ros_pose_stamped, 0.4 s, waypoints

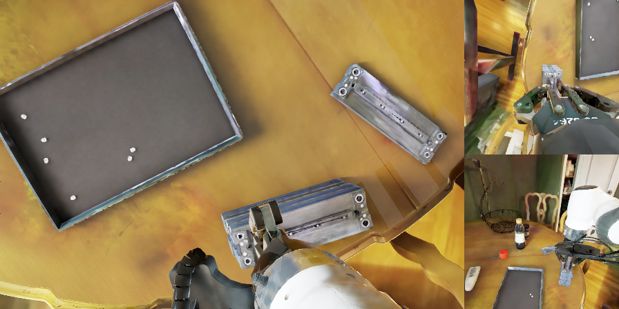R 426 97 106, 0 0 -100, 95 30 0, 22. Camera 583 223 681, -9 -15 -98, 2 -99 15
pose: {position: {x: 0.4257, y: 0.0970, z: 0.1060}, orientation: {x: -0.591, y: -0.807, z: -0.001, w: 0.003}}
gripper: {position: 0.0224}

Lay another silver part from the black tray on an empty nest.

pose: {position: {x: 0.4249, y: 0.0961, z: 0.1206}, orientation: {x: -0.592, y: -0.806, z: 0.003, w: 0.002}}
gripper: {position: 0.0219}
